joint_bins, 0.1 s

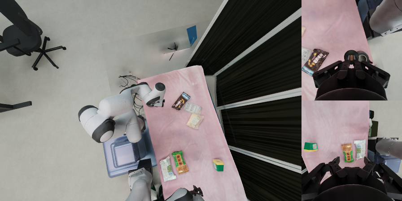R joints 0 -41 0 -154 0 112 45, 321 -249 314, -2 0 -100, -100 0 2, 85. L joints 7 -35 38 -169 18 130 84, 229 407 160, -5 -18 -98, -97 24 0, 10. Camera 140 240 1273, 3 18 -98, 99 -17 0

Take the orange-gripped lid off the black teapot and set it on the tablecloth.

128 128 128 128 128 128 128 255 120 132 126 127 123 133 123 0
